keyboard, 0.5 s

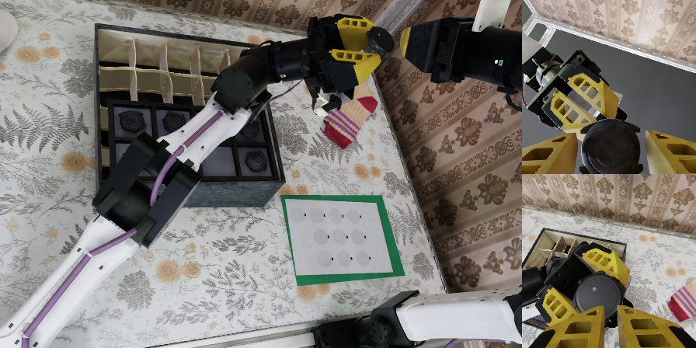R 323 294 397, -39 62 68, 89 4 46, 6. L 300 340 414, 68 -71 -17, 22 -3 97, 40. Camera 723, 33 82 46, 93 -38 0

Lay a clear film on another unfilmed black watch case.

R> a11 f5 w14 q2 x6 L> r1 x13
